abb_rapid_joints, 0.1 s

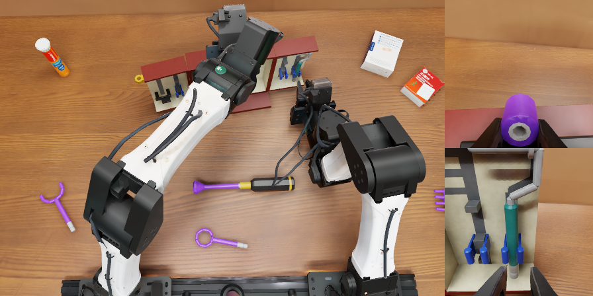R joints 9 129 39 79 2 0, 481 -178 71, 98 13 -16, 13 -99 0, 20. L joints -35 115 103 -33 -30 -28, 493 12 230, 78 7 -62, 9 -100 0, 26. Camera 31 36 919, 32 -1 -95, -3 -100 0
T_ROB_R: MoveAbsJ [9.4,128.5,38.8,79.0,1.8,0.3], vmax, fine, tool0;
T_ROB_R: g_MoveTo 20.2;
T_ROB_L: MoveAbsJ [-34.6,115.1,102.5,-33.4,-30.5,-28.5], vmax, fine, tool0;
T_ROB_L: g_MoveTo 25.6;

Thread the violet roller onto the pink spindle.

T_ROB_R: MoveAbsJ [6.6,116.4,29.3,73.5,-0.9,1.2], vmax, fine, tool0;
T_ROB_R: g_MoveTo 20.0;
T_ROB_L: MoveAbsJ [-34.4,113.1,107.9,-37.5,-30.3,-26.8], vmax, fine, tool0;
T_ROB_L: g_MoveTo 0.0;
